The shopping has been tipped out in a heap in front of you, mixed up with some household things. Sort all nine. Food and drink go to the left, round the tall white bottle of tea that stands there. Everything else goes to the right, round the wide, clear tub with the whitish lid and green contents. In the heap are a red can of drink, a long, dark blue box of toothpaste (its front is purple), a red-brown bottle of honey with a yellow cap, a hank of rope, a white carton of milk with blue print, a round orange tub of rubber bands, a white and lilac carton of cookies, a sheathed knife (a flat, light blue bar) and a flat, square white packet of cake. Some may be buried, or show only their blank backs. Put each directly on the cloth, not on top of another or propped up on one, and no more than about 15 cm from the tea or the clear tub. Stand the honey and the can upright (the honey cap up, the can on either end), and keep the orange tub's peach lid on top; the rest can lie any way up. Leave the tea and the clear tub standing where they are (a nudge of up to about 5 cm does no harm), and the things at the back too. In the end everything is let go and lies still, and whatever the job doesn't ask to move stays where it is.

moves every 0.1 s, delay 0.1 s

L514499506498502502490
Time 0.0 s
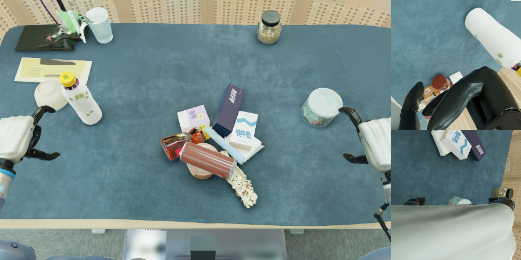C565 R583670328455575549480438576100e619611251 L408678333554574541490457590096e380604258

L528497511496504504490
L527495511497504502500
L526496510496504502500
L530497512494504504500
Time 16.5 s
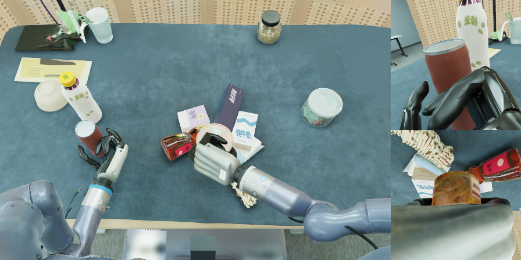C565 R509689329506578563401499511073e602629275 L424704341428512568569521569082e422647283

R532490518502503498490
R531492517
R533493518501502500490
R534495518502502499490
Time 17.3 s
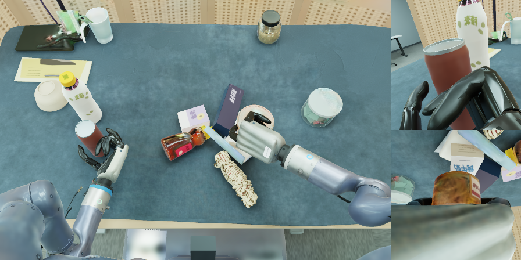C565 R537686342511577562402499518073e610613275 L424704341428512568569521569082e422647283

R531509517501502499490
R531511516501502499490
R530512515501502499490
R527515514
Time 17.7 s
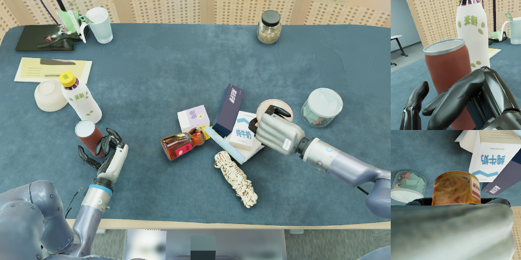C565 R550691348514577562402500522073e609613276 L424704341428512568569521569082e422647283

R526516514501502500490
R523520512
R520524509500501500490
R516524508
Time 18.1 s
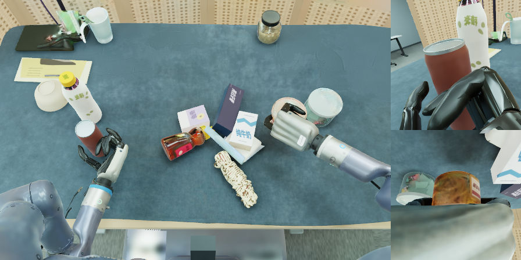C565 R560698353515577562403500524073e607618277 L424704341428512568569521569082e422647283

R510516506500501500490
R503514502
R500515500
R500515499
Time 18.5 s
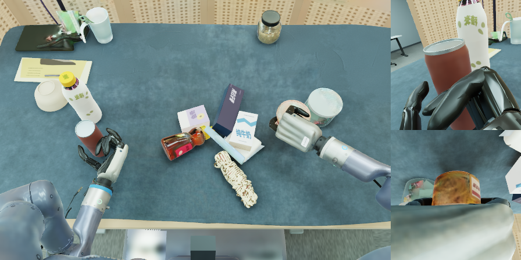C565 R564706355516577562403500525072e603626278 L424704341428512568569521569082e422647283

R499512499
R499510499
R499509499
R500508499
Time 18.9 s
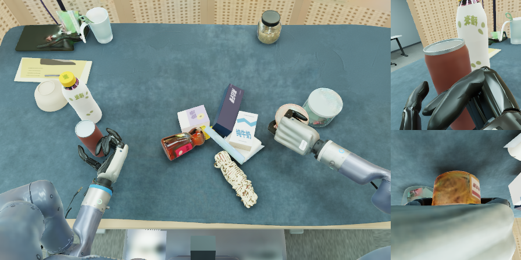C565 R564709355516577562403500525072e600630277 L424704341428512568569521569082e422647283

R500508499
R499508499
R499505499
R499502499500500500529
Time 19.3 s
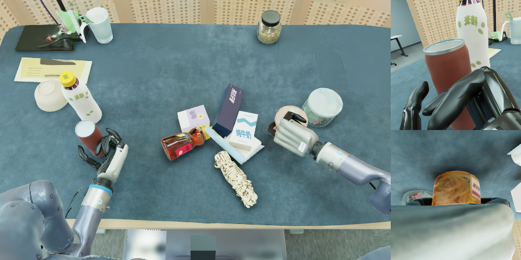C565 R564713355516577562403500525072e598633277 L424704341428512568569521569082e422647283

R499501499500500500529
R500501499500500501518
R501501500500500500506
R499501499
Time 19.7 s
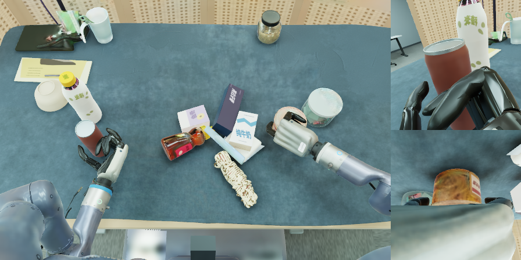C565 R564712355516577562403500525089e598634277 L424704341428512568569521569082e422647283

hold
hold
hold
hold
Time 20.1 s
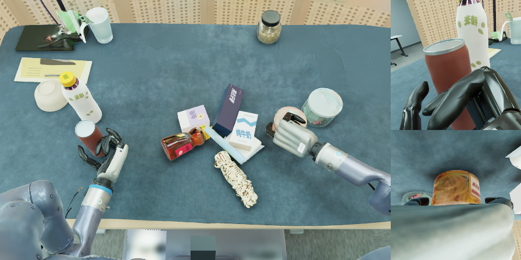C565 R564713355516577562403500525090e598633277 L424704341428512568569521569082e422647283

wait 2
R497497485 L508496494
R494493471 L516492487
R495494472 L517492487
R491485482498502502500 L518490485
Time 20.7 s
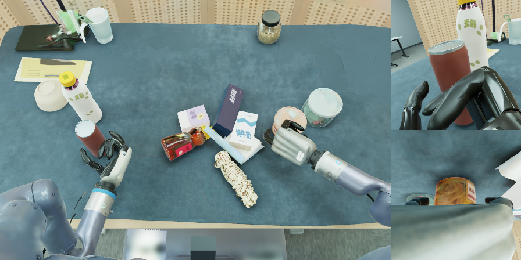C565 R561711346516577562403500524090e603629274 L428702337428512568569521569082e423647283

R484477487497502502500 L522487482e496502495
R485478491497501502500 L520489484e493502493
R482473506495501502489 L509480491
R475464519493502503489 L504469495
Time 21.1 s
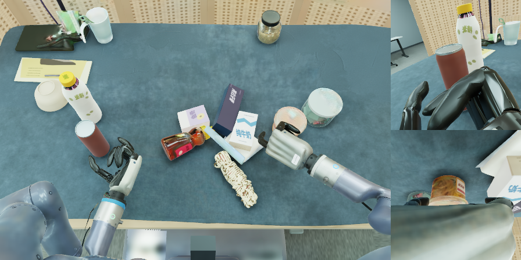C565 R554702343515581557403499526089e608620274 L435696330428512568569522569082e422647282

R473464524494502503500 L502479499e486492503
R477474521494501502500 L500494501e484497493
R479479520495501502500 L498500500
R487486513
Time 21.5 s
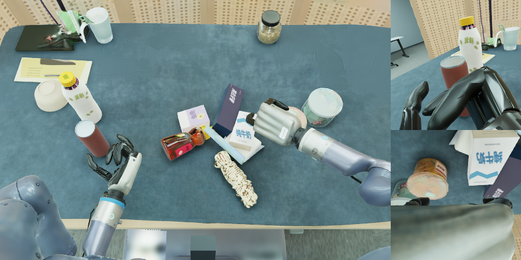C565 R545691352512585551404497528085e607610280 L436690330428512568569521569082e419645283

R484493514496501502500
R478496519494501502500 Le487500490
R472492525495501503500 Le485499488
R482497514497500502500 L498501500
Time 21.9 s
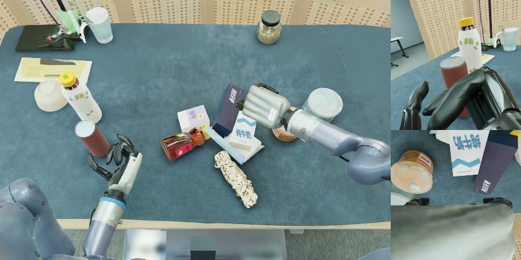C565 R536687361510589544405495531085e602607287 L436690330428512568569521570082e416645282

R483504514498500501500
R478512518496501502500
R475511520495501502500 Le489500489
R482507514497500501500 Le488500489
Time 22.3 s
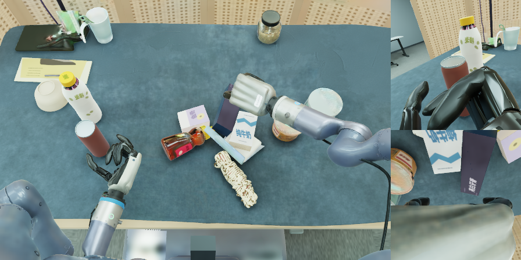C565 R530689367508591540405494532085e596609292 L436690330428512568569521569082e415645281

R489510510498500501500 L498500500
R492515507
R492513507
R492510505499499500500
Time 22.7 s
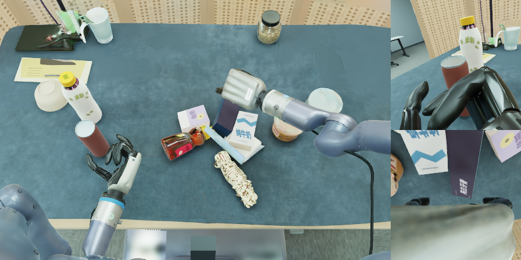C565 R526694372507593537406494533085e589612296 L436690330428512568569521569083e413645279

R494508504498500501500
R495507503 Le494500492
R496506503 Le493500492
R496506502
